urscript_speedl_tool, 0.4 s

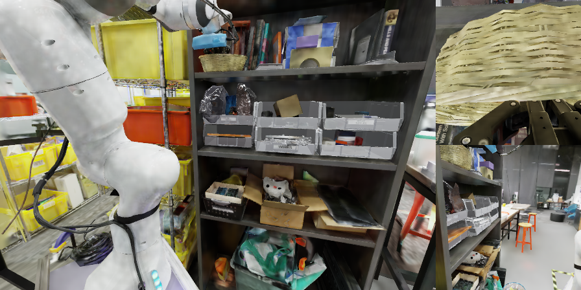R 17 -137 914, 24 71 66, -94 1 34, 7. Camera 672, 0 28 96, 100 1 0

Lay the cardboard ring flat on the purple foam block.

speedl(in_tool([-0.071, -0.008, -0.082, -0.01, 0.00, 0.01]), a=5)
rq_move(255)
